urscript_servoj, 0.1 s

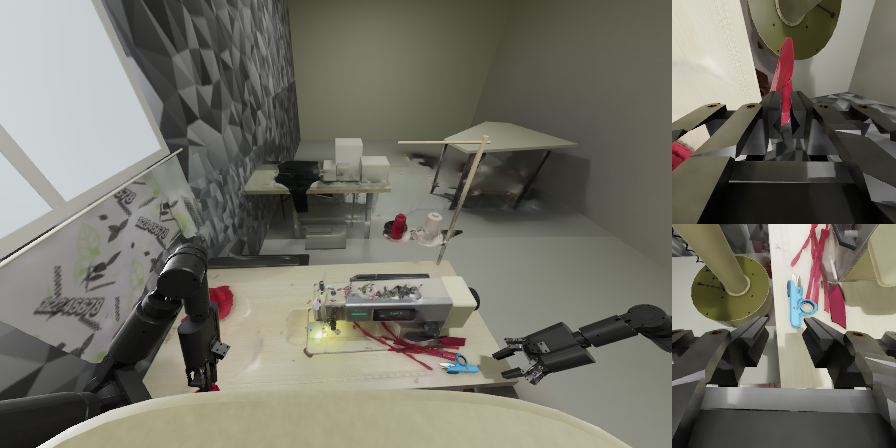R joints -89 26 83 -71 100 86 -107, 393 -500 96, 3 57 -82, 100 -5 0, 39. L joints -113 -90 132 -118 -42 146 23, 315 310 205, -31 8 -95, -95 3 32, 9. Torso joints 271. Base. Camera 112 -1 844, 80 0 -61, 0 -100 0
servoj([-1.5508, 0.4602, 1.4504, -1.2402, 1.7525, 1.4968, -1.8598]) # right
rq_move(128) # right
servoj([-1.9664, -1.5740, 2.2974, -2.0524, -0.7260, 2.5535, 0.3957]) # left
rq_move(226) # left
set_torso([0.271])
set_base([0.000, 0.000, 0.0000])

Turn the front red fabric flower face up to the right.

rq_move(129) # right
servoj([-1.9645, -1.5566, 2.2889, -2.0658, -0.8522, 2.5687, 0.2715]) # left
rq_move(233) # left
set_base([0.000, 0.000, 0.0006])
